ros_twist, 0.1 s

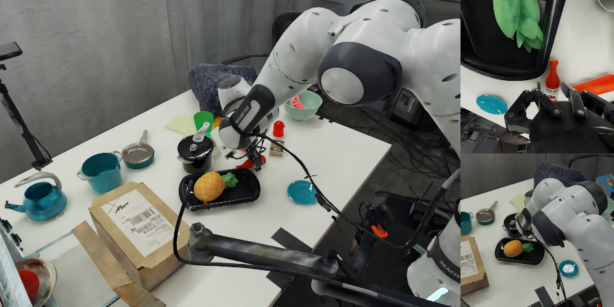R 607 -85 14, -11 -25 -96, 90 -44 0, 56. Camera 109 588 747, 52 -57 -64, -74 -67 0

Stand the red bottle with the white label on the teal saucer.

twist: {linear: {x: -0.001, y: 0.000, z: -0.003}, angular: {x: 0.00, y: 0.00, z: 0.00}}
gripper: {position: 0.056}
